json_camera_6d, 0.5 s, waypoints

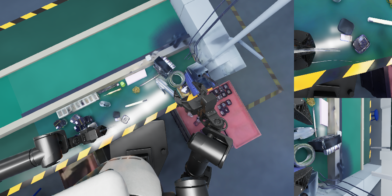R 182 -65 686, -33 -71 62, 91 -41 1, 92. L -269 201 872, 40 -5 91, 33 94 -9, 6. Camera 902, -1 -9 -100
{"right": {"position": [0.182, -0.065, 0.686], "rotation": [-0.246, -0.573, -0.782, 0.912, -0.411, 0.015], "gripper": 0.092}, "left": {"position": [-0.269, 0.201, 0.872], "rotation": [0.854, -0.337, -0.397, 0.328, 0.940, -0.093], "gripper": 0.006}}

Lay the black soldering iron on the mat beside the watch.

{"right": {"position": [0.182, -0.065, 0.686], "rotation": [-0.246, -0.573, -0.782, 0.912, -0.411, 0.014], "gripper": 0.092}, "left": {"position": [-0.269, 0.201, 0.862], "rotation": [0.853, -0.339, -0.397, 0.329, 0.940, -0.095], "gripper": 0.024}}
